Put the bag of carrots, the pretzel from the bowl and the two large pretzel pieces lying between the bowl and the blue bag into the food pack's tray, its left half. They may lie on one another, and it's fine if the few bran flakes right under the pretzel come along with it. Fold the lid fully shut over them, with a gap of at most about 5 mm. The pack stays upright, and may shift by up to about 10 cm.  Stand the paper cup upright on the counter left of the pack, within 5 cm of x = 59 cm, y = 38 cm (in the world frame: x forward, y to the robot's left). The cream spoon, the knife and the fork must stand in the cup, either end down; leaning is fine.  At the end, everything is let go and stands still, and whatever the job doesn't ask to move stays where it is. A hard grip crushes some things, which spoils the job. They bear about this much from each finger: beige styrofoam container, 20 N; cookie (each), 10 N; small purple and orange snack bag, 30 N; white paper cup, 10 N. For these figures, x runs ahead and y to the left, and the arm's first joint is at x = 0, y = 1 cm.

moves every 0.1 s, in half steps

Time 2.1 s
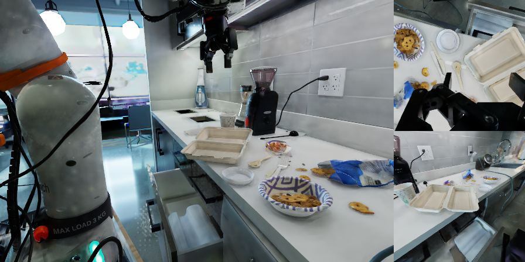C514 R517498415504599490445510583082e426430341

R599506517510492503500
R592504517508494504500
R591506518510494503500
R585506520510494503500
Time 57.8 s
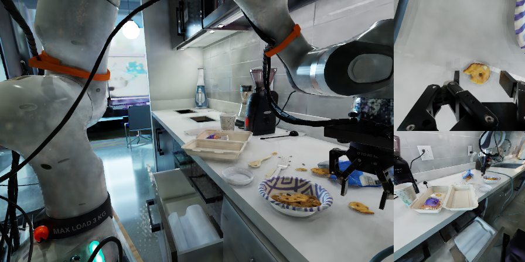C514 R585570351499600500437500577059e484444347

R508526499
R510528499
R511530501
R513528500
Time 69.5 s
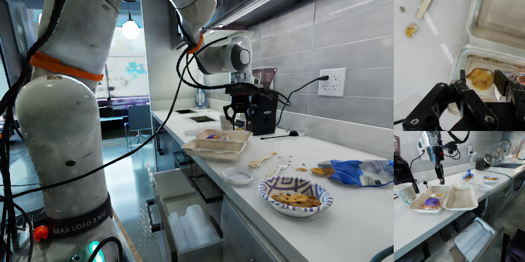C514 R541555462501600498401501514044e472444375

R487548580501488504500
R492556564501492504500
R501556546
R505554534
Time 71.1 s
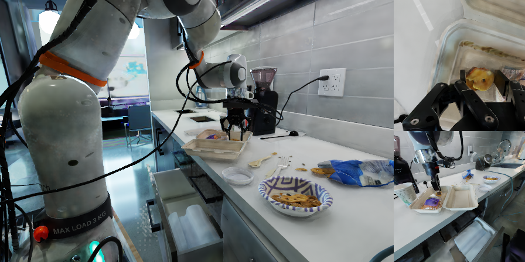C514 R538569470500600497400500510044e478452382

R508514518
R506512513
R505506509
R501500504
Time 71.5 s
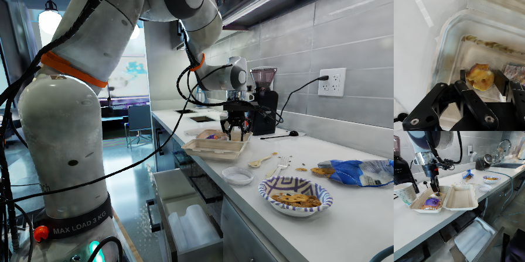C514 R539571472500600499400500510044e479453382

hold
R500496500
hold
R499498496
R499498496
R499498496
R499498496
R499498496
R499498496
R499498496
R499498496
R499498496
R499498496
R499498496
R499498496
R499498496
R499498496498500501508
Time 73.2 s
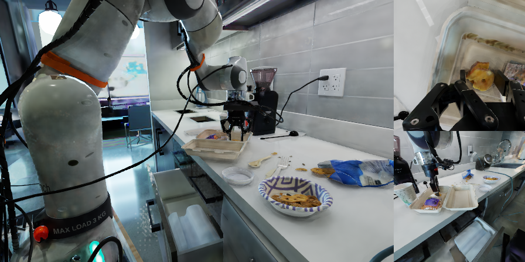C514 R539570472500600500400500510044e479453383

R499498496498500501508
R498470494498500501506
R498440494
R500422487498506501500
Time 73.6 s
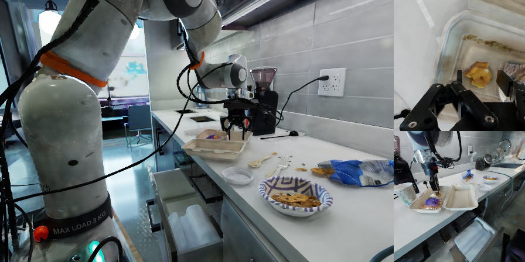C514 R540567471501600499400501510052e478452382

R500412481500512500500
R500432456498522501506
R500454430498532501506
R494478434499528503506
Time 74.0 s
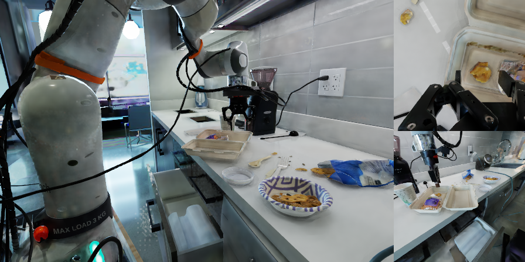C514 R542556466503600497402504519057e474447378

R493494422499530503500
R490500415498534501500
R491502418500532500500
R492500414502534499500
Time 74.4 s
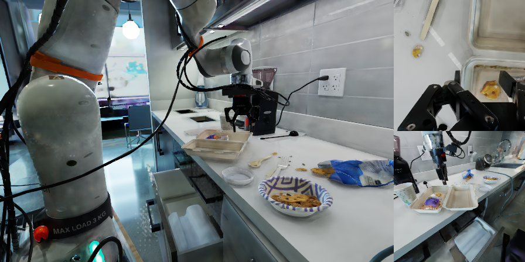C514 R543556454503600492406506533058e471443374

R495500411503536497500
R494500420503534497500
R495502417503536497500
R497502417504536494500
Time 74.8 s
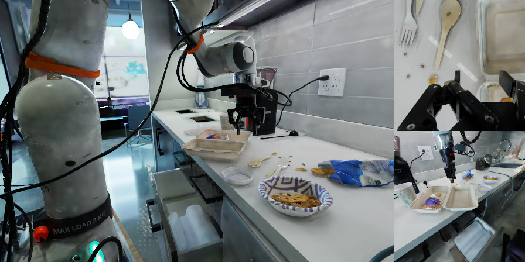C514 R544556440504599489413509548058e468440369

R498502425504534494500
R498502420504534494500
R499502416502536495500
R499502424504532494500
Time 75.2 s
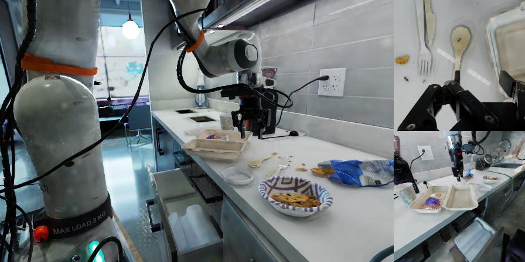C514 R545556427504599486423511562058e464437364

R501502422502534493500
R501502417502534493500
R502502425502532493500
R505500420501532491500
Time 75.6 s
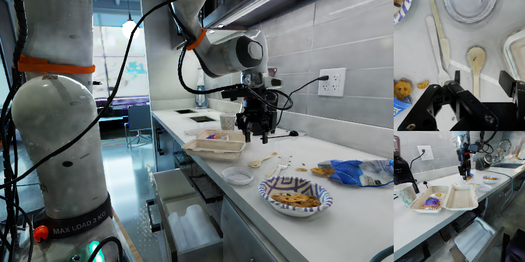C514 R546556415502599484434514574058e461435360

R507500415501534489500
R507500422501530489500
R506502418499532490500
R507502415499532492500
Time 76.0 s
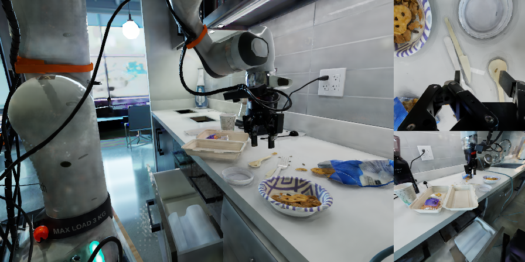C514 R548555402502598481448517584058e458433357

R506502424499530492500
R508502419499532492500
R510502416499534490500
R508502423499530490500
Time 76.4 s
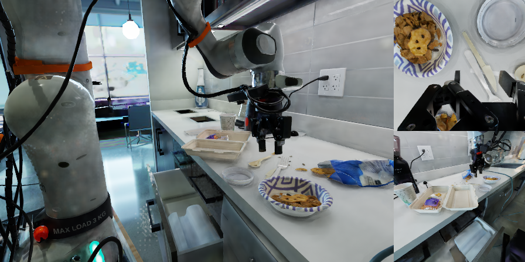C514 R549556389501598479463520591058e456432354

R508500419499530490500
R508500419499532490500
R508500425499530490500
R511502420499532490500
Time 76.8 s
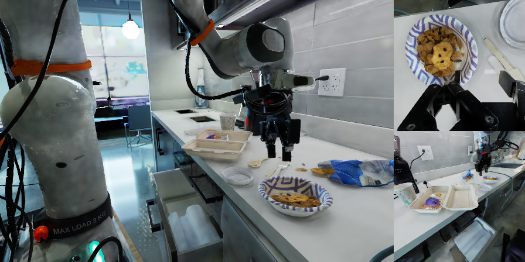C514 R550555376500597476479523595058e455432351

R511504420499532490500
R510506425499530490500
R510514435499526492500
R508522449499522492500
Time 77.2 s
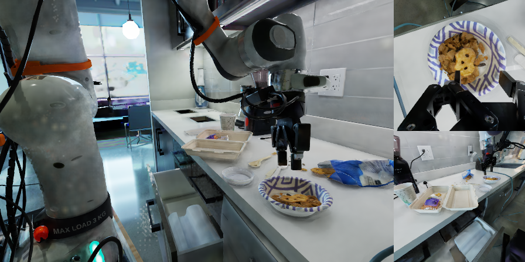C514 R551556364498597474495526596058e455431349

R506526462499518492500
R507528472500514494500
R509526482502510493500
R509526490502506495500
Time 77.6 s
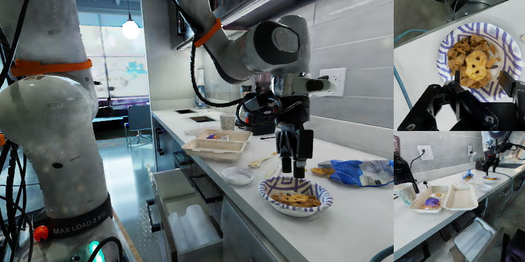C514 R551558359498596473502527596058e455431348

R511528496
R512532498
R513534500
R513536500
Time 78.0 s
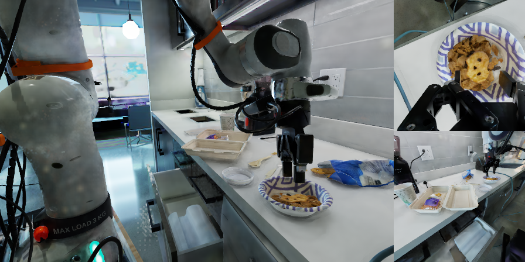C514 R551560358498596474504527596058e456432348

R513532500
R511524502
R511518502
R511514502
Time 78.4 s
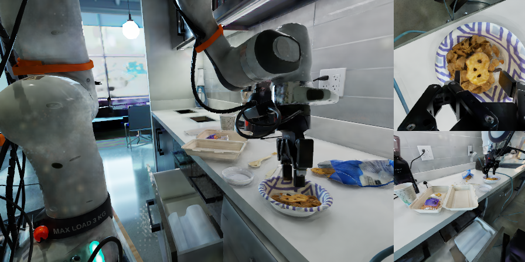C514 R551562358497596473504527596058e457432349

R511514502
R511514502
R509512501
R505510502
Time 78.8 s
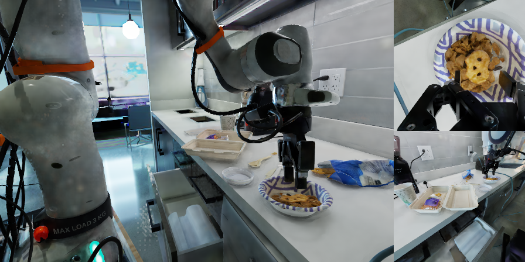C514 R552564358499597474504526597058e458432349

R503504503
hold
hold
hold
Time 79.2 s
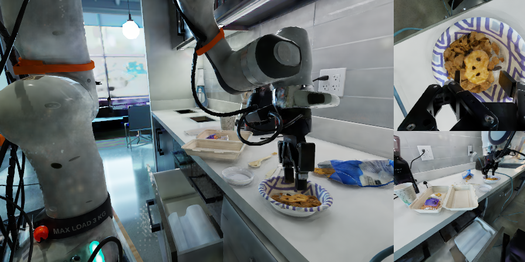C514 R552564358499597474504526597058e459432349

hold
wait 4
R499502498500496500500
R499508496500494500500
R498512494500492500500
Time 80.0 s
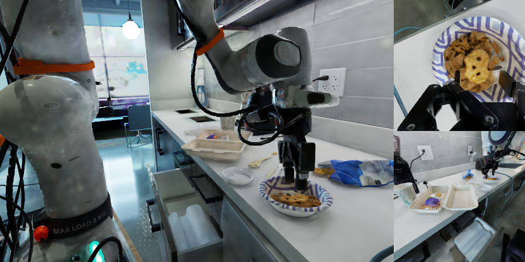C514 R553564358500597474503526596058e459432349

R496518493500490500500
R495522491500488500500
R494524494501488502500
R494526494501490502500
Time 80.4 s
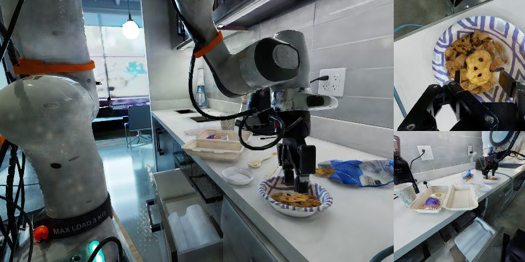C514 R553566357501596473501527596058e459433349

R496526493501490502500
R496526493501492502500
R496526493503494503500
R497526491503494503500
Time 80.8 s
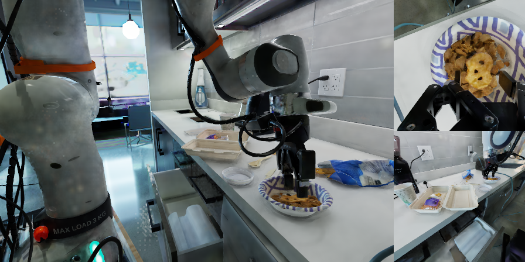C514 R552568357502596473499527596058e460433349

R497524492503494503500
R497522492501494502500
R496520495
R496518495
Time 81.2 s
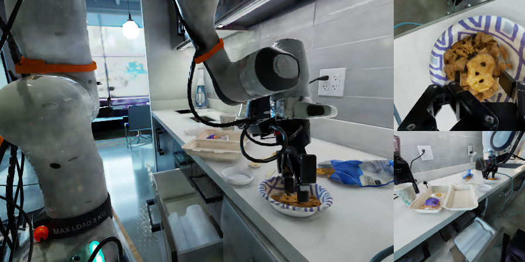C514 R552570356502596473498527596058e462433349

R496518495
R496516495
R497516492
R497516492
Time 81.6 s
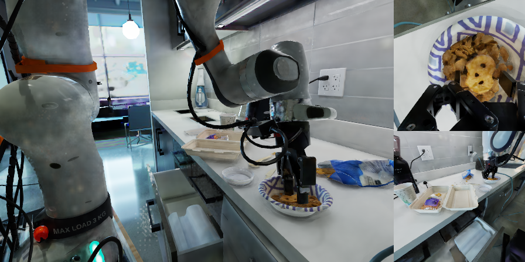C514 R552571356502596473497527596058e462434350

R497516492
R497518492
R497520492
R495522491
R495524491
R500500500500500500500
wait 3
R494498500500500500490
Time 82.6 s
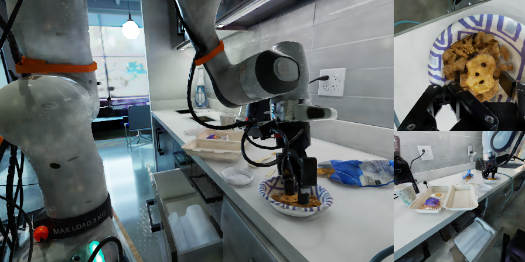C514 R553572356502596473497527596057e462434350

R487498500500500500490
R487498498500500500493
R487500498
R487500498
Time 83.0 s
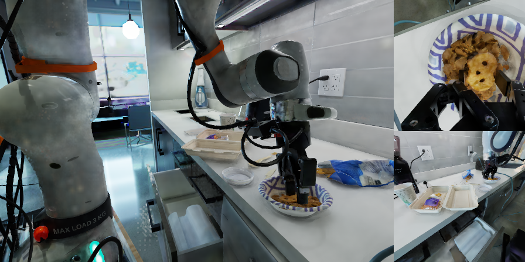C514 R553571356502596473497527596048e462434350

R487500498500500500494
R487500498500500500494
R487500498
R487500498
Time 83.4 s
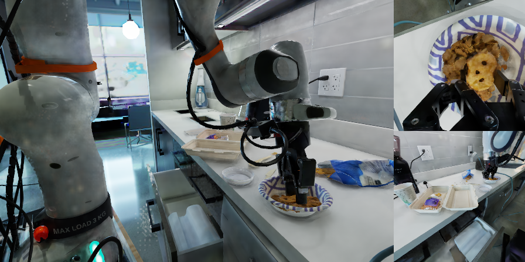C514 R552571356502596473497527596043e462433350

R489500499
R494500500
hold
hold
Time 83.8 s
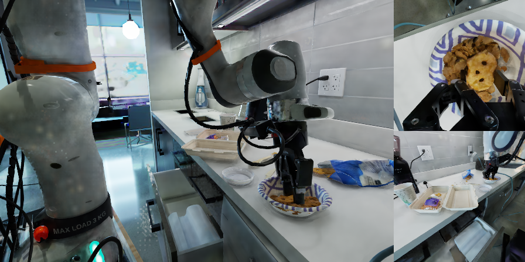C514 R551571356502596473497527596043e461433349

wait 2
R500484500
R500466500
R500440500
R497416499
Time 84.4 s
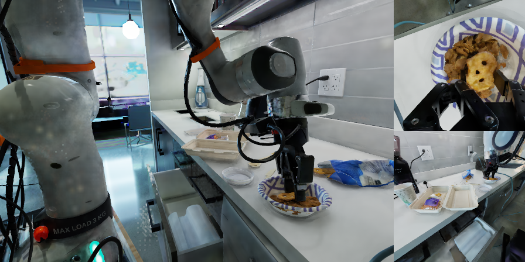C514 R552568356504596474498527596043e459432349

R493426498
R492446501
R492468503500498506500
R491486503501498508500
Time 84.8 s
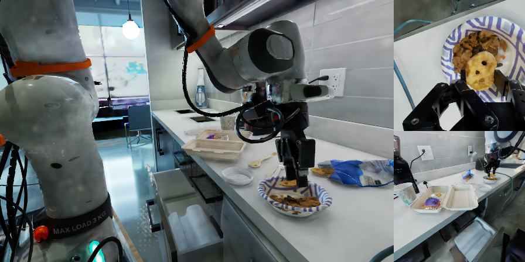C514 R552561356506596473499527596043e453431347

R491494503501498510500
R492494503501498510500
R497492503502498506500
R503492503
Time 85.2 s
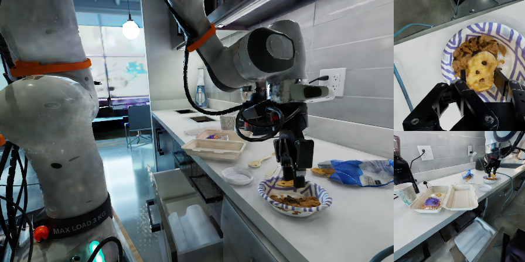C514 R550561355503596473497527596043e453431347

R505492502
R503494503
R503498501
hold
